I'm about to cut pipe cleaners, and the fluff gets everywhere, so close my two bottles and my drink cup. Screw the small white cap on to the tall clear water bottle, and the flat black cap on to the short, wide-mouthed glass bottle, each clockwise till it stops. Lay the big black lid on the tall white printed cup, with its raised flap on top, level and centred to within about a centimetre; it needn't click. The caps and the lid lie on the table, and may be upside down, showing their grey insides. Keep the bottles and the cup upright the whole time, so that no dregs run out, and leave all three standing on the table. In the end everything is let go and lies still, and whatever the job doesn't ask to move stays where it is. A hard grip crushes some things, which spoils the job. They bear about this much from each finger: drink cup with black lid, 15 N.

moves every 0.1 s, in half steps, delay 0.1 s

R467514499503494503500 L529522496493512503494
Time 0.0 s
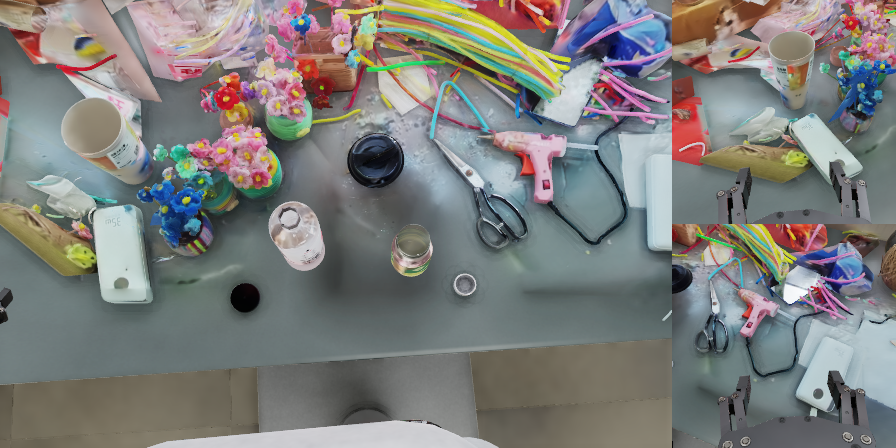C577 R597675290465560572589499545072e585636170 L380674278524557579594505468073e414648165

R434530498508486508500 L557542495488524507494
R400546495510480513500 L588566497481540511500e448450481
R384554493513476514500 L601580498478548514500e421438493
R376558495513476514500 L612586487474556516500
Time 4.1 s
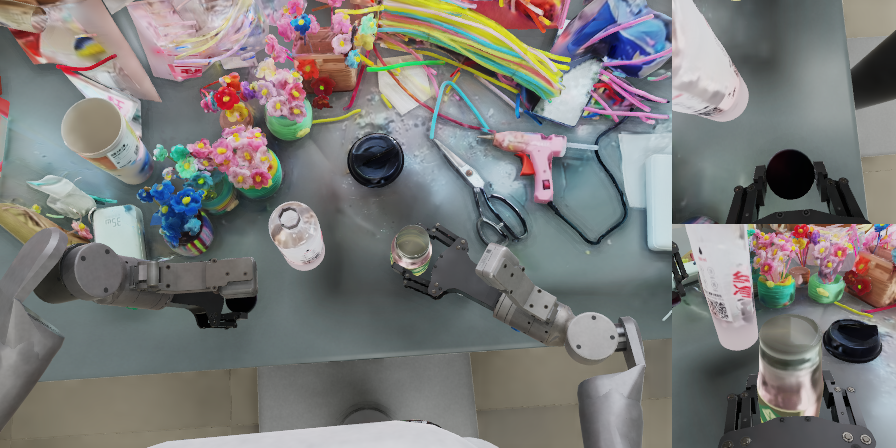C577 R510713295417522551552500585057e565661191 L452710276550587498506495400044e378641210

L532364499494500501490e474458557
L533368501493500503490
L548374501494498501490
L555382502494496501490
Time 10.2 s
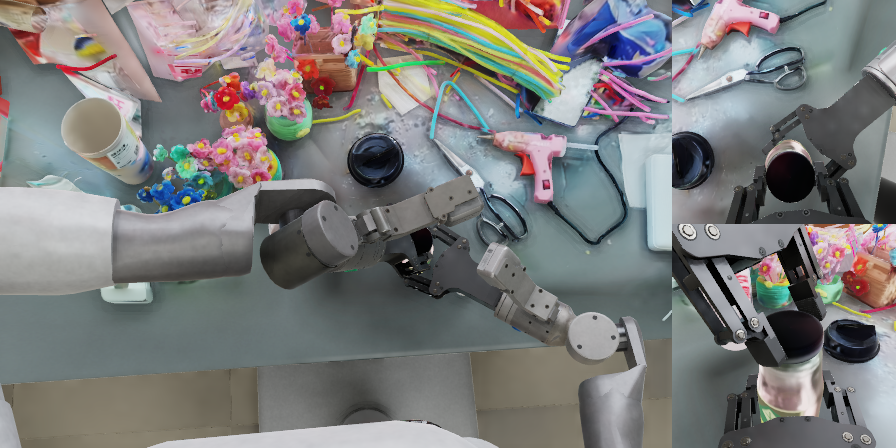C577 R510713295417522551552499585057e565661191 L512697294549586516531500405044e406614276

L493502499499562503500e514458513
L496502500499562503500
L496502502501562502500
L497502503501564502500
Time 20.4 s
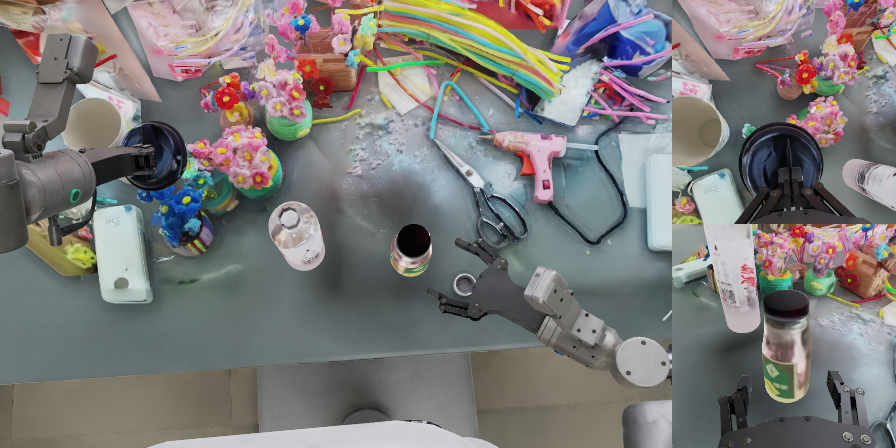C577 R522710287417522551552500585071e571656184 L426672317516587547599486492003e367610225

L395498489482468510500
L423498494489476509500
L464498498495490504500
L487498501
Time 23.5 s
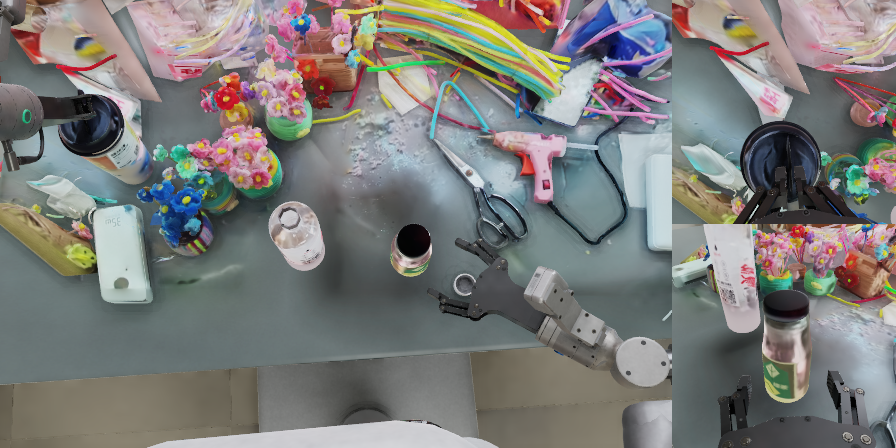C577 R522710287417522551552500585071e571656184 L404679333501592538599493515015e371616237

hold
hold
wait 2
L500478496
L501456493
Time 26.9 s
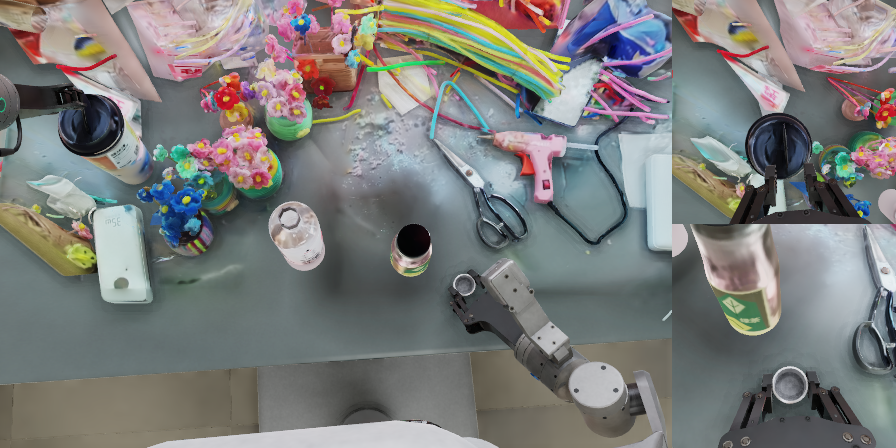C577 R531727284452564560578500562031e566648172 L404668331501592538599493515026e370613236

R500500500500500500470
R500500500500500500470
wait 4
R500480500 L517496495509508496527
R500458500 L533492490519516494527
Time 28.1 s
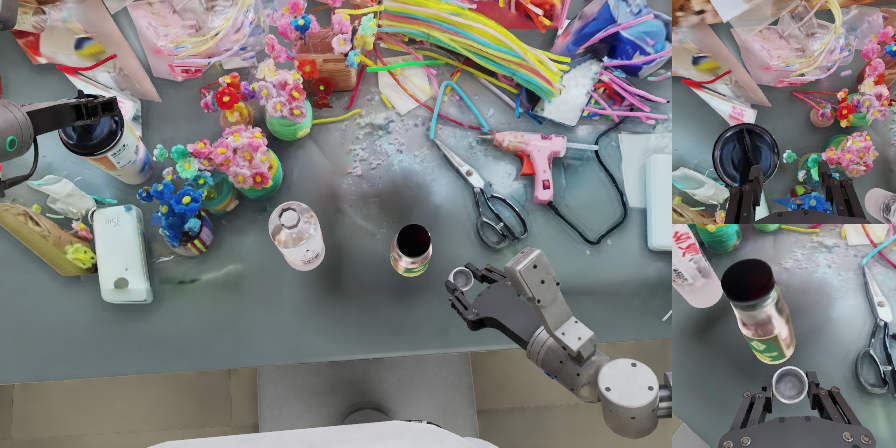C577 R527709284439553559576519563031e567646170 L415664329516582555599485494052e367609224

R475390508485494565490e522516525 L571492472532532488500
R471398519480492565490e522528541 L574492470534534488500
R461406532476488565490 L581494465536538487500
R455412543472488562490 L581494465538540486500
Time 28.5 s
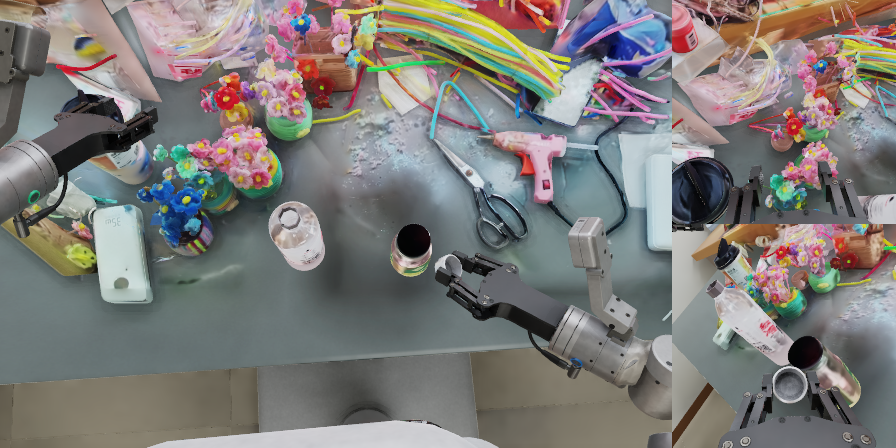C577 R520686285417524550553560560031e569650175 L430660326538563568592482466052e365603214

R444414557468488562490 L583494464537540484500
R435416565465488561490 L581494465537538484500
R426422571465490556490 L580494468539538483500
R423426575465492554490e437544582 L582492469539538483500
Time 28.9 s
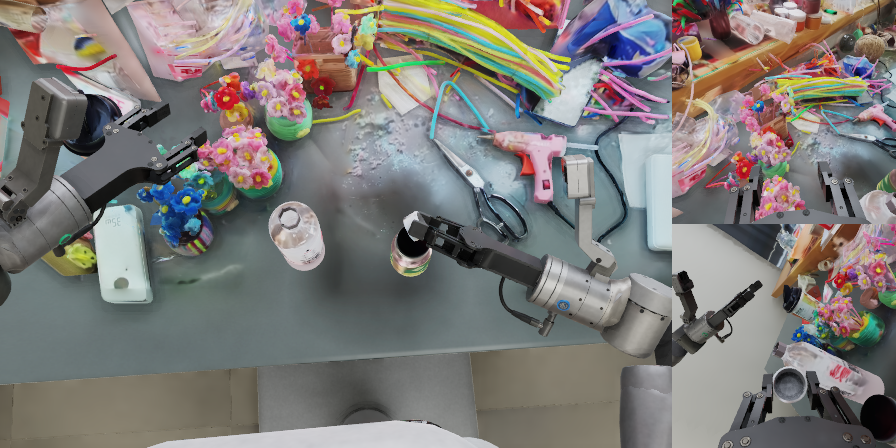C577 R508669296409496541515589542031e564661190 L447656320563536569576488436052e365602211

R431436562471494543490e437530566 L583494471537538484500
R440454548475494533490 L583490471539540485500
R440450548475496533490 L581490471539540485500
R435448552473498533490e462508538 L582488473539538483500e525594537
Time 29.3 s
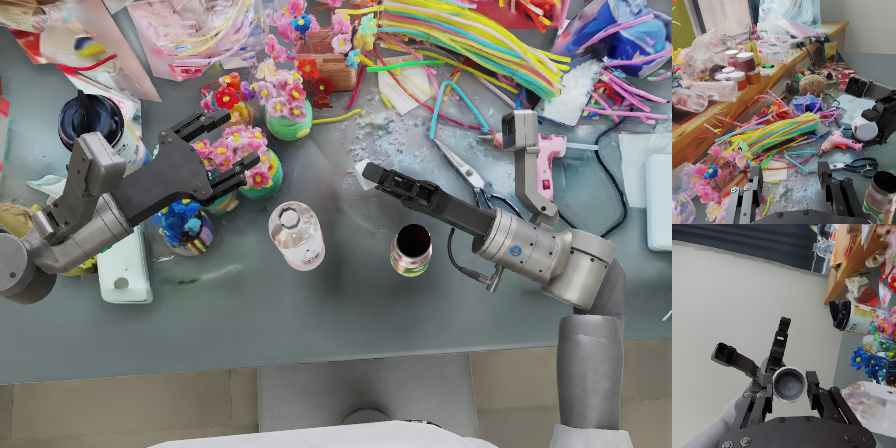C577 R495658308411477540485597521031e550667202 L464652313584509554554504416052e366612217

R442462536477496523490 L564492481529528487500e527582527
R454472524484498518490 L542494491521520489500
R478482514493500509490e484500509 L520498496511510495500
R494494507e511502504 L507502501
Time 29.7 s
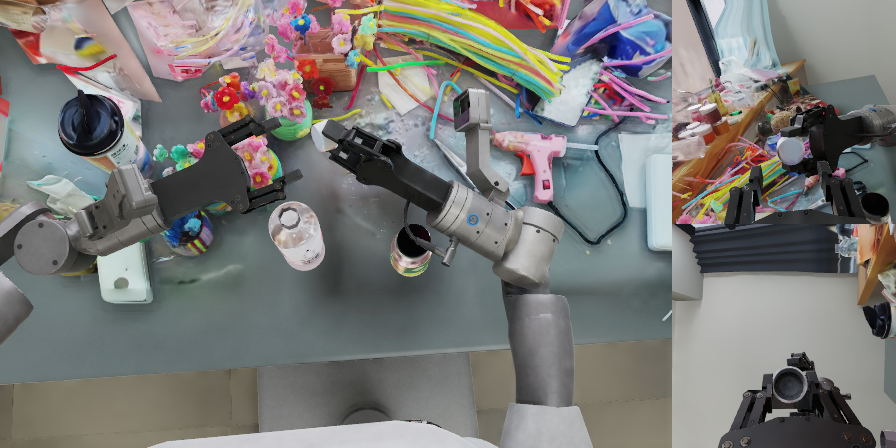C577 R485650315415469543469595507031e542667207 L476651309593493537538517409052e371625223

hold
hold
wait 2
L529500511
L555500526
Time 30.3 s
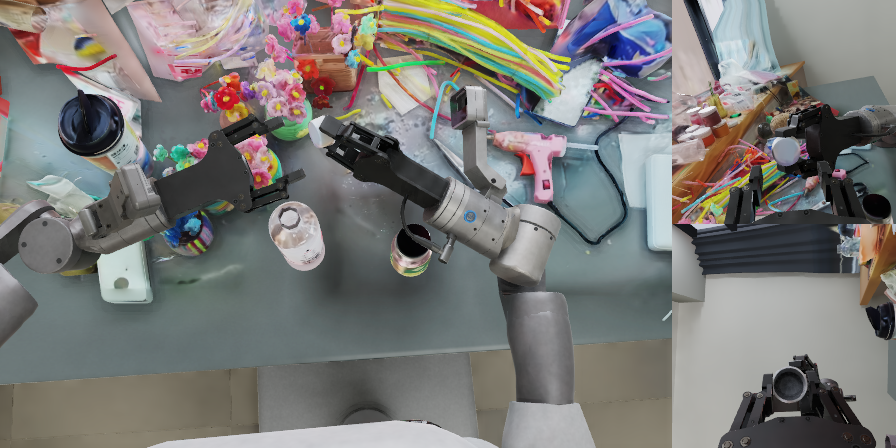C577 R485650315415469543469595507031e543668207 L477651310593493537537518409052e371627224

Re539502500 L551496522
Re553502501 L530498513
R498504494 L511500506500500500460
L505500502500500500460
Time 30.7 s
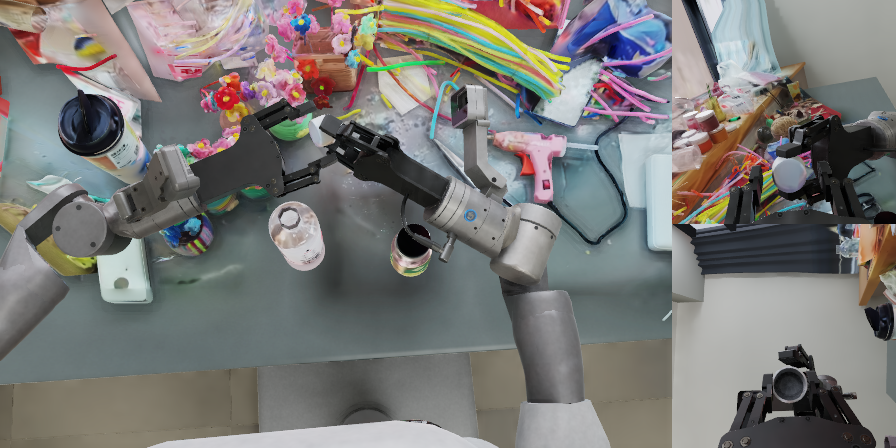C577 R485650315415469543469595507031e548668207 L485650314593492536537518409046e375632228

L500502500500500500460
L500502500500500500470
L500502500500500500470
L500502500500500500470
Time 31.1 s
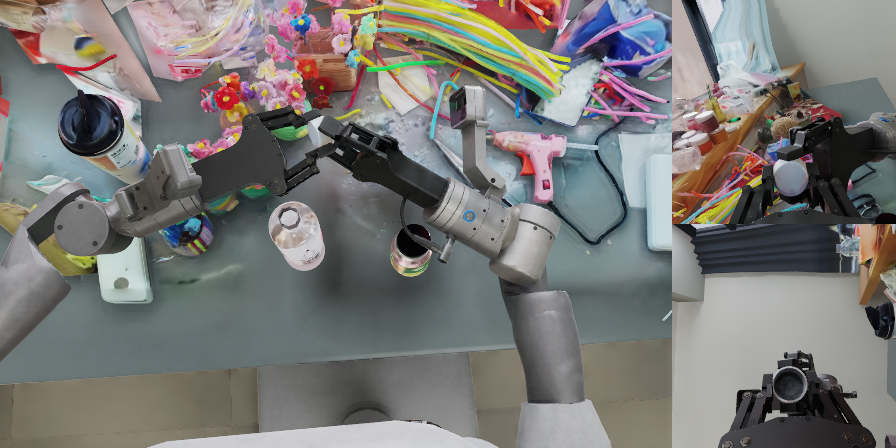C577 R485650315415469543469595507031e549668207 L485650314593492536537518409031e375632229

R500500500500500500519
R500500500500500500519
R500500500500500500516
hold
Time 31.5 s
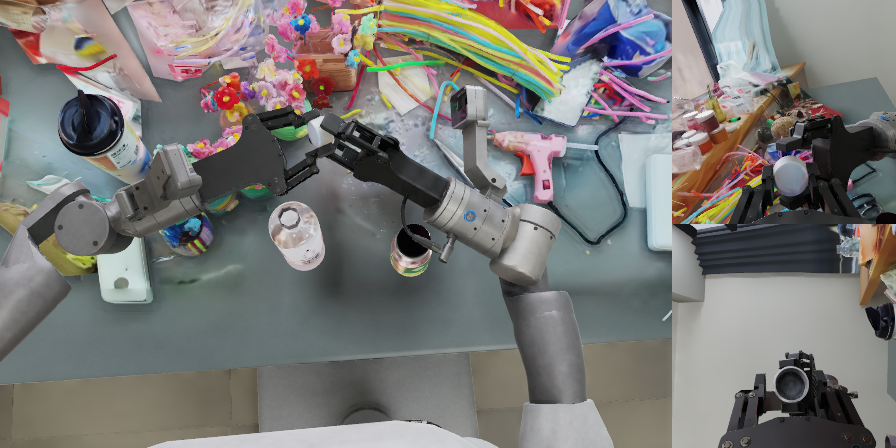C577 R485650315415469543469595507046e549668207 L485650314593492536537518409031e375632229

hold
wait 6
R519508489 L478502494495502498490
R540514481 L457502486490502498490
R543528473511506484525e574488470 L451516482469502518490
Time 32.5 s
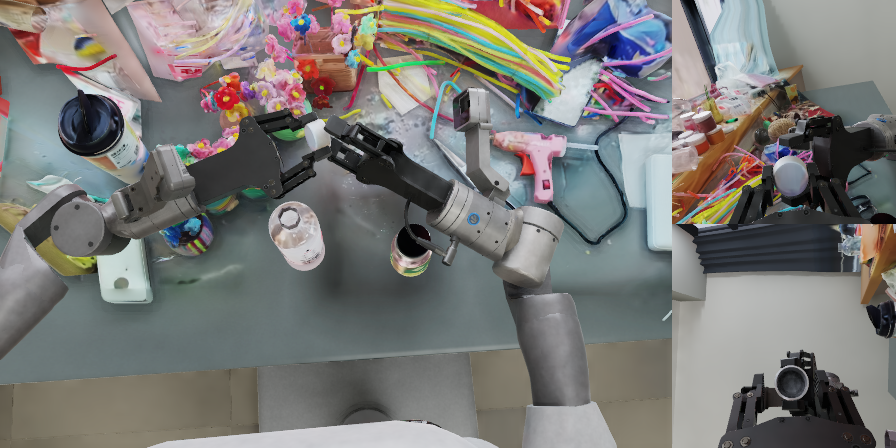C577 R487651314415469543468595507048e552667206 L483650313593492536536516408031e374630228

R535532470523512468525e593480464 L460524474450504535490
R509548455535514450516 L463516464456502549490
R489558450544516442500 L459516461464500559490
R475560443547514443500 L459512461473498559490
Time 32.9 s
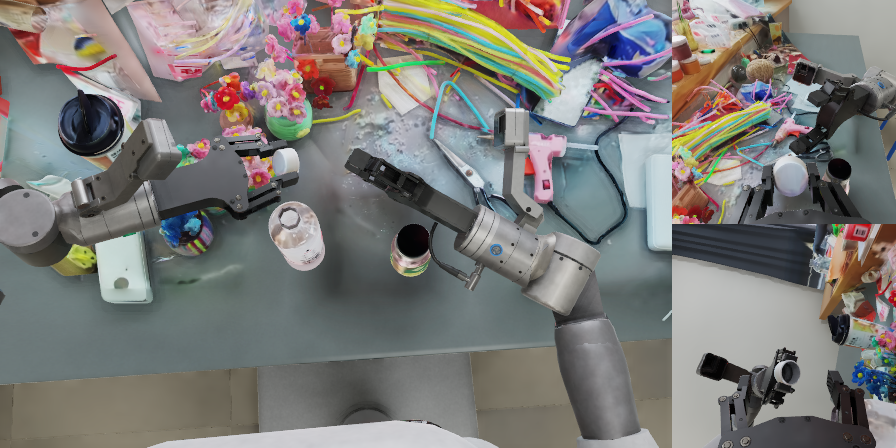C577 R492659308413483547497596529071e566664199 L474657307590529532535495406031e368618223

R469558439550512444500 L460512463478496560490
R466554436551510445500 L467514464481496556490
R466550436551510447500 L474512465484496553490
R469556444554510448500 L484514468484494553490e520538561
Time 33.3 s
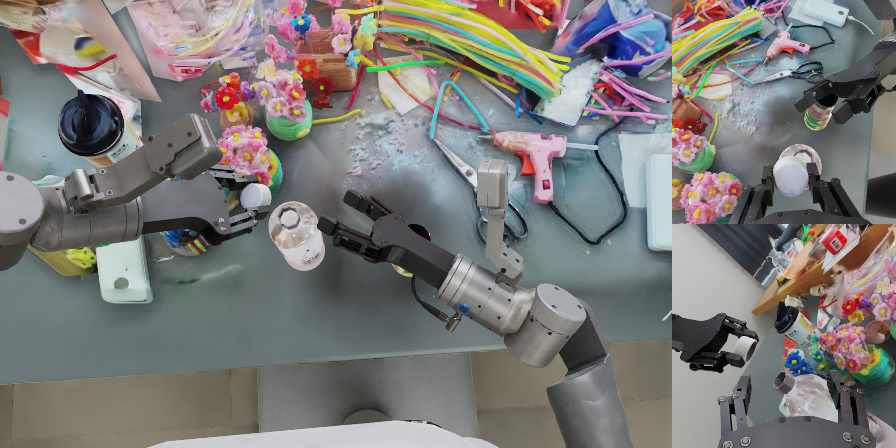C577 R487671297415501553538570560071e572658189 L465663298567570525541493409031e367611224

R473562448555510450500 L491516469485494550490e526516585
R479588461556510452500 L506512473488496538490
R485610470554510453500 L502514480491498534490
R490602482538508466500 L494510492497500528490
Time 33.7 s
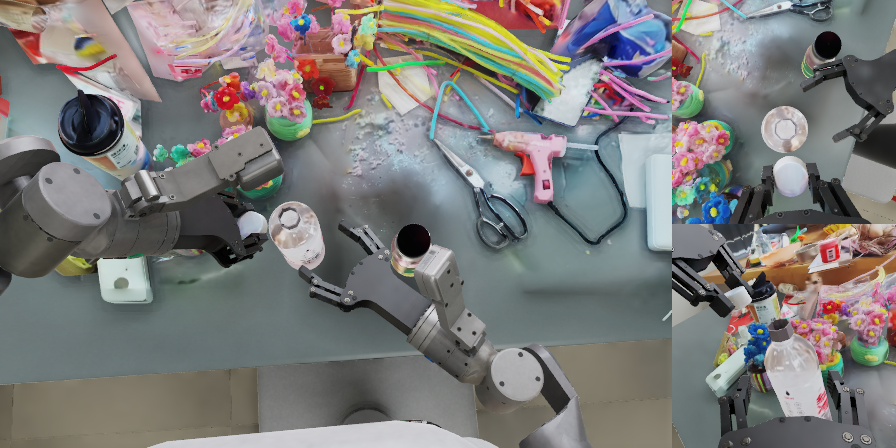C577 R482685289422507562562520576071e573654183 L464667292541590517547496412031e371610238

R495576493524506481500e465514504 L493506499500500520490
R499540503511504491500e475510502 L497502499499498509490
R502514506
R502500506
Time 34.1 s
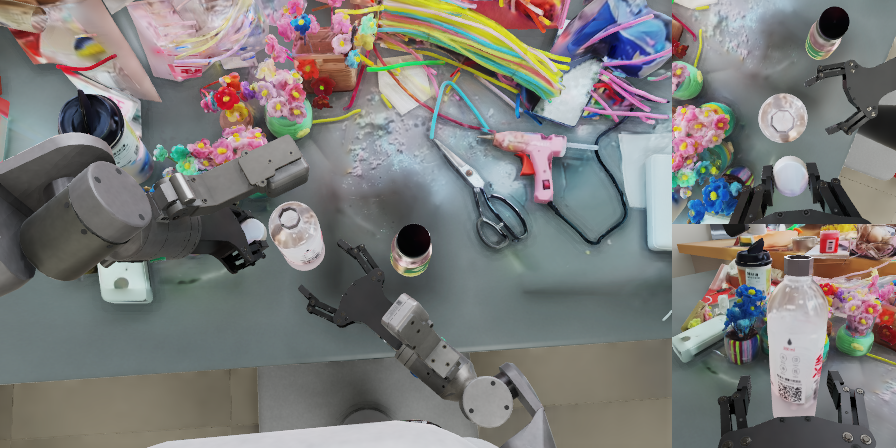C577 R481698286425507565565500576071e568656183 L463669291530594516548500412031e373601246

R502500506
R502500506
R502500504
hold
hold
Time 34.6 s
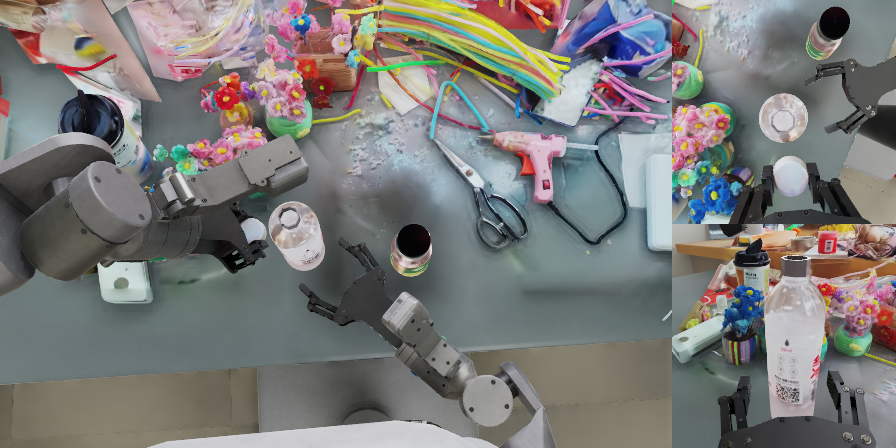C577 R481698287425507566566500575071e568657184 L463669291530594517548500412031e373601246

hold
R482504523
R462506543
R451500552
R452500549
R466500537
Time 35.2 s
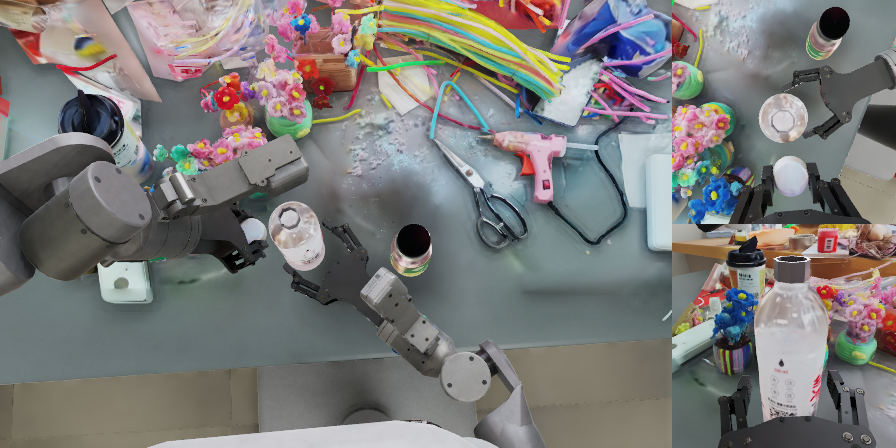C577 R475699295425508566566500575071e563661189 L463669291530594517548500412031e373601246

R477500523
R488502507500500500460e508506518
R494500501500500500460e514502512
R498502496500498500460
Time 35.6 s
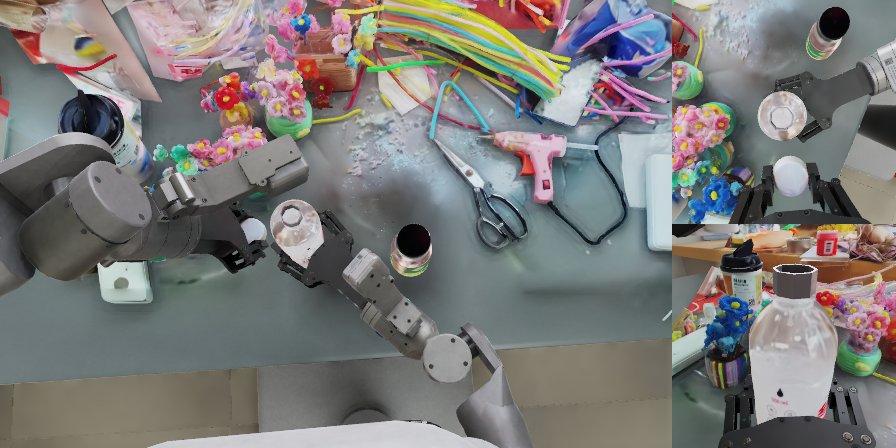C577 R471699299426507567567500575061e560663193 L463669291530594517548500412031e373601246

R498502496500498500460
R498502496500498500460
R498502496
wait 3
L522506516500494500490
L546510530500486500490
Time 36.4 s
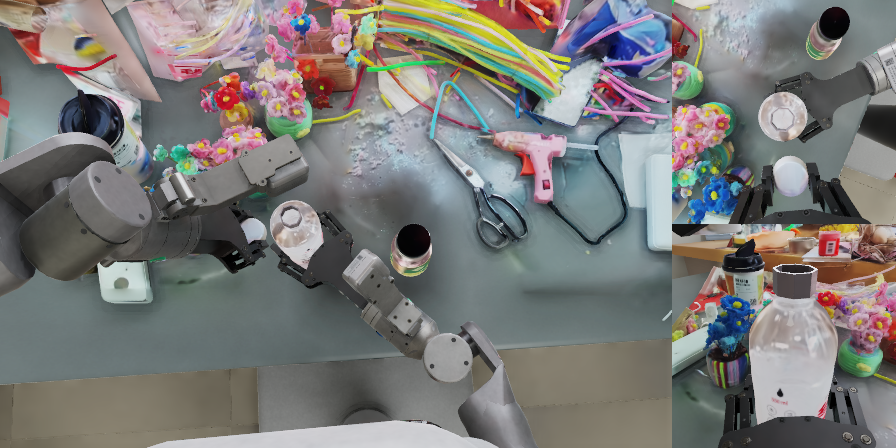C577 R471699299425507566566500575061e562663194 L464669291530594517549500413031e374601248

L551514532500486500490
L543516529501488502490e542470556
L524520516500494500490e526470535
L503520507
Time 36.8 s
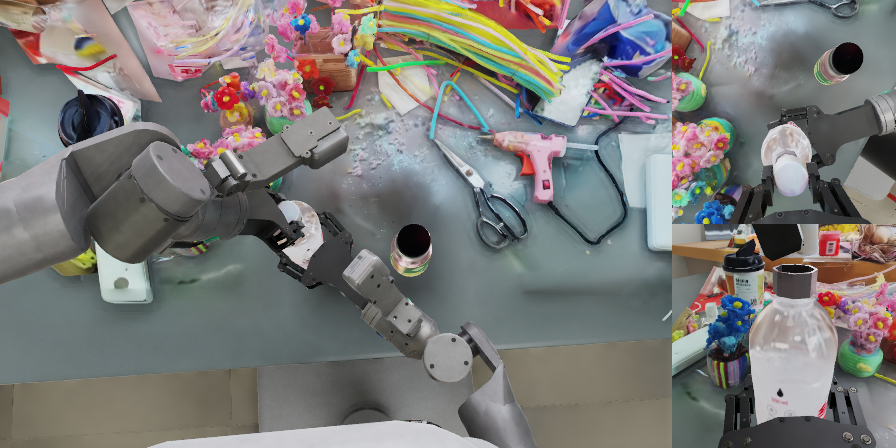C577 R471699299425507566566500575061e562663194 L473672297529594519557499418031e381599258

L496520502
L500518500
L500518500e505488507
L500518500e507484506
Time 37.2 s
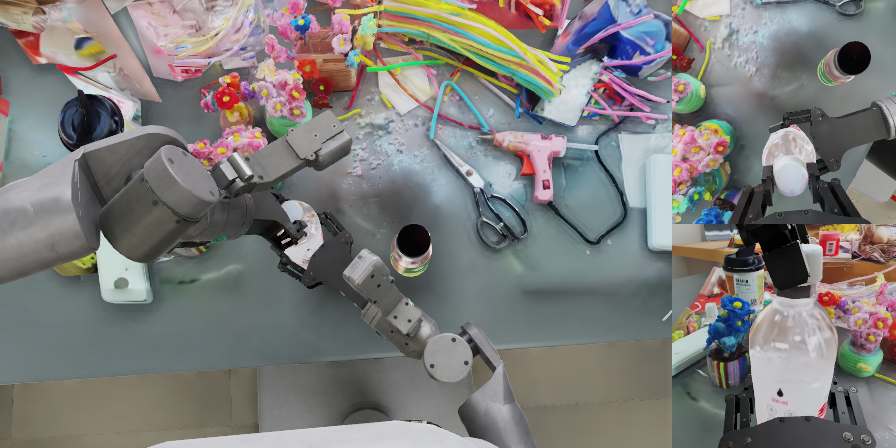C577 R471699299425507566566500575061e562663194 L473675297529594519557500418031e382598259

L500510500
L500506500
L500506500
L500506500
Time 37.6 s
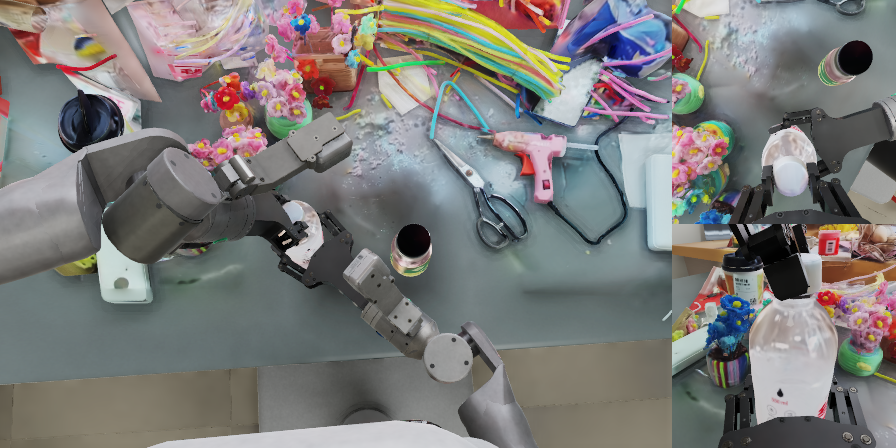C577 R471699299425507566566500575061e562663194 L473676297529594520557500418031e382596259

L499506498
L499506498
L500506500
L500506500
L499506498
L499506498
L500506500
L500506500
L499506498
L499506498498508501507
L499508498498518501500
L499510498500534500500
L499510498500546500500e503480501
L498506496498552501500e509460507
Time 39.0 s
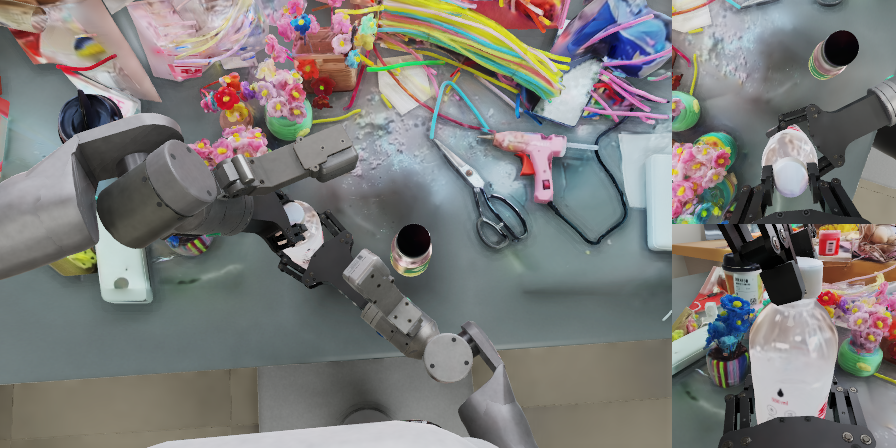C577 R471699299425507566566500575061e562663194 L473677297532594514539500408032e383595259

L497504497499558503500
L498502496498562501500
L497502497498562501500
L497500497501562502500
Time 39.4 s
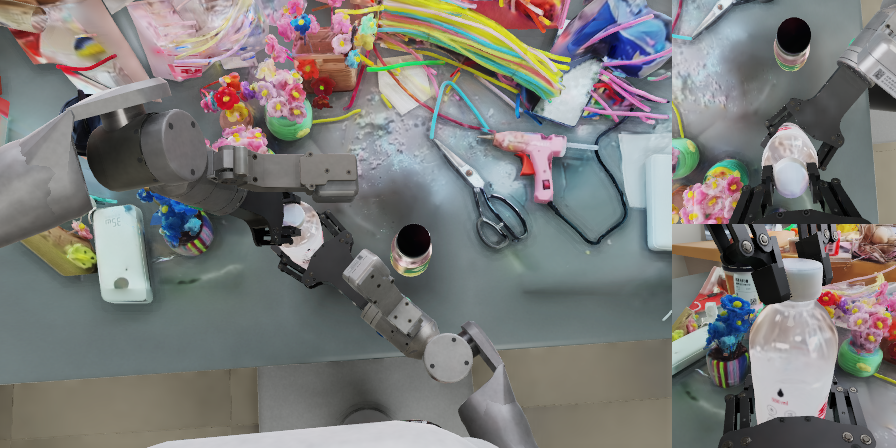C577 R471699299425507566566500575061e562663194 L474677297535594499497500400031e386588262

L497500497501562502500
L498500496498562501500e525502522
L499500498498560501500e526510524
R503500503 L502500499500560500500
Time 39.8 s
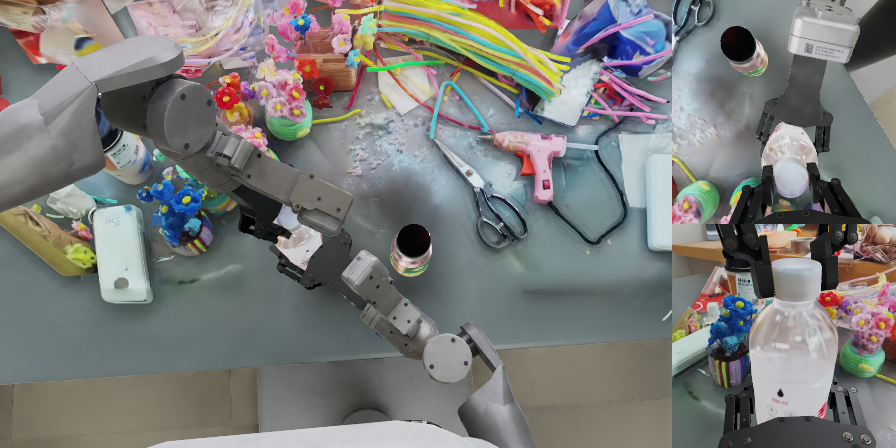C577 R470699299425507565566500576061e562663194 L473677296530594483453499412031e391584266

R503500503 L502500499502562499500
L500502500500562500500
L500502500500562500500
L500502500500554500500
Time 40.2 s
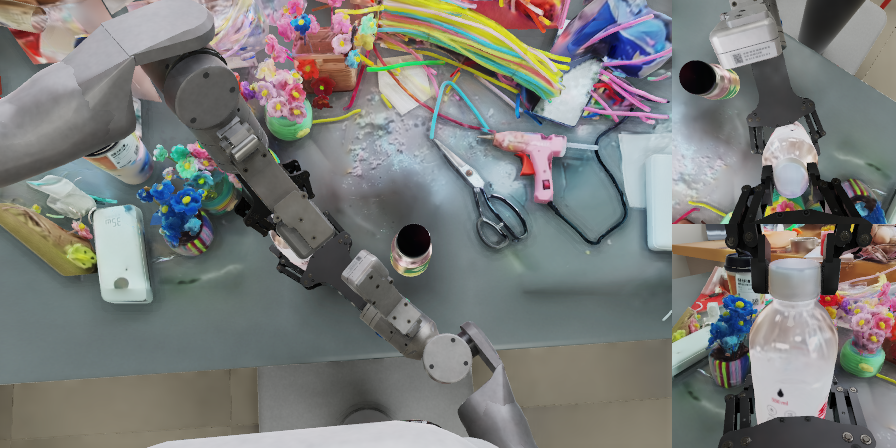C577 R470699299425507565566500575061e562663194 L473677295520594472419500441032e398584271

L501500502500546500500e541482519
L501500502500526500500e529480511
L499500503501508502500
hold
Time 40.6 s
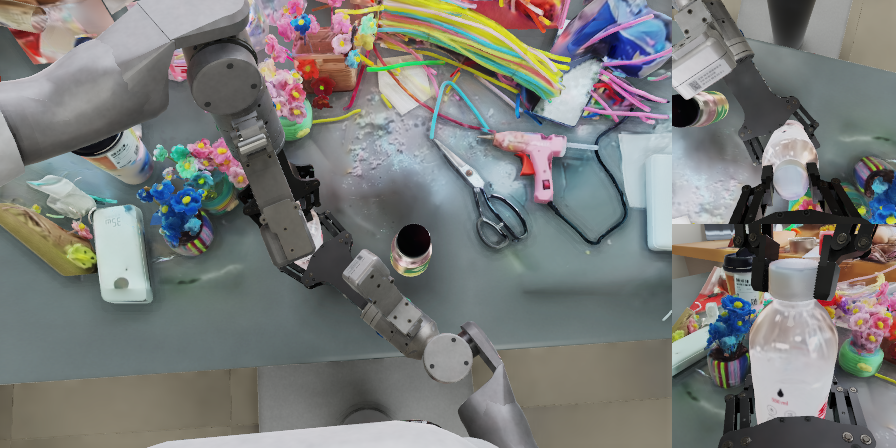C577 R471699299425507566566500575061e562663194 L473677295512594467407500464031e404582274

hold
hold
hold
R500500500500500500514 L498500501500500500522
R500500500500500500513 L498500501500500500522
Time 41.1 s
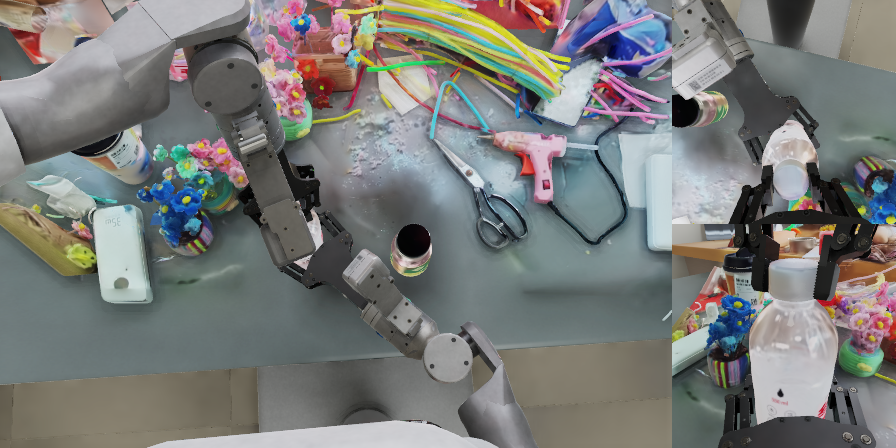C577 R471699299425507566566500575061e562663194 L473677295512594467407500464034e404582274

R500500500500500500511 L498500501500500500515
hold
hold
hold
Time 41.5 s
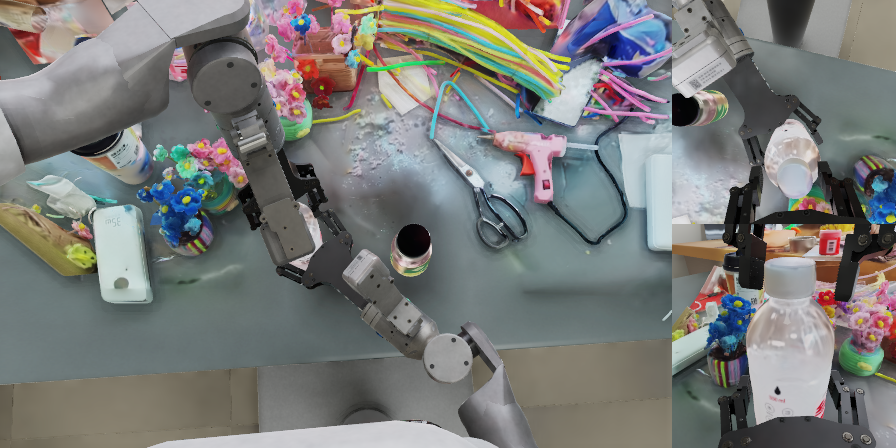C577 R471699299425507566566500575072e562663194 L473677295512594468407500464052e404582274

hold
R522498480 L499478503
R544496461 L498456505
R557498449 L500442511
R557496449 L498442512e509448485
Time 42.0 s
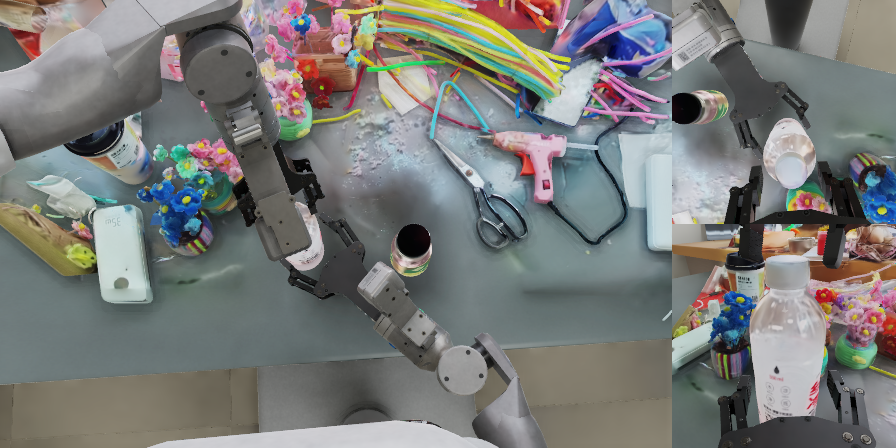C577 R476699294425507566566500575072e565661190 L472672296512594467407499465052e404579273

R534498468 L501464508e511458491
R512500488 L499490507
L500502500
hold
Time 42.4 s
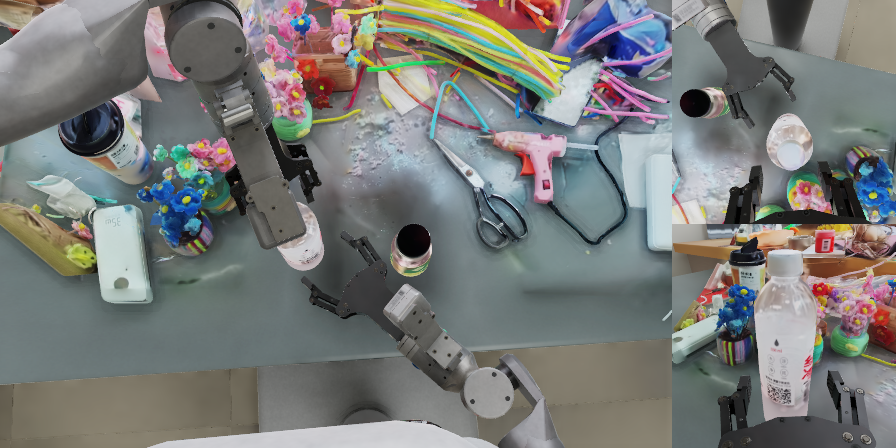C577 R482699289425507566566500575072e570657186 L472666297512594468407500464052e405574272

hold
hold
hold
hold
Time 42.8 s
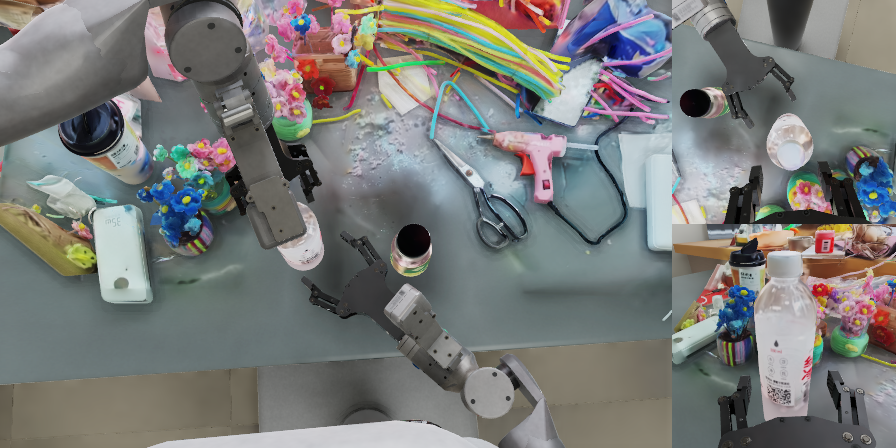C577 R482698289425507566566500575072e570657186 L472666297512594468407500464052e405574272

hold
hold
hold
hold
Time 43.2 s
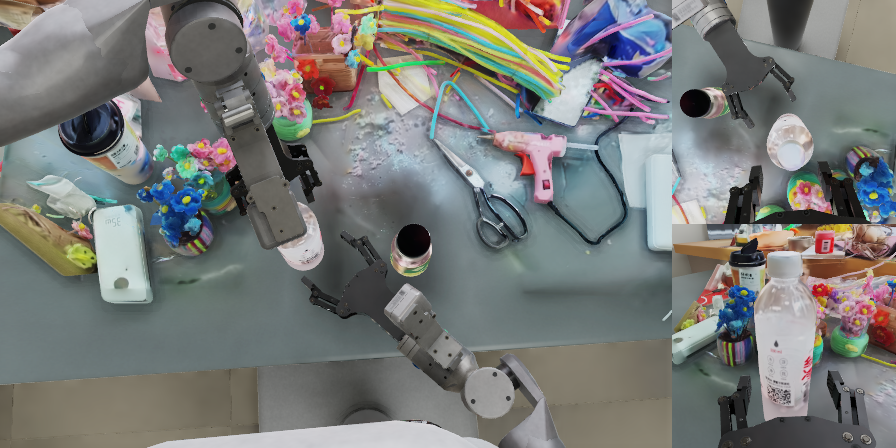C577 R482698289425507566566500575072e570657186 L472666297512594468407500464052e405574272

hold
hold
hold
hold
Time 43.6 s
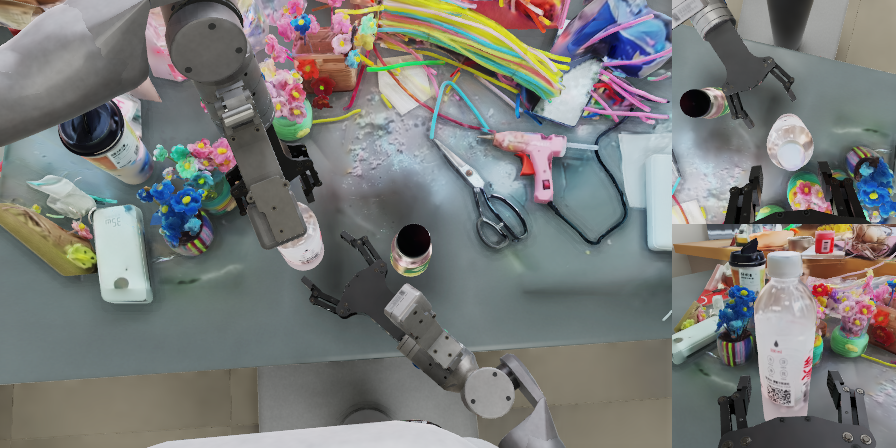C577 R482698289425507566566500575072e570657186 L472666297512594468407500464052e405574272

done
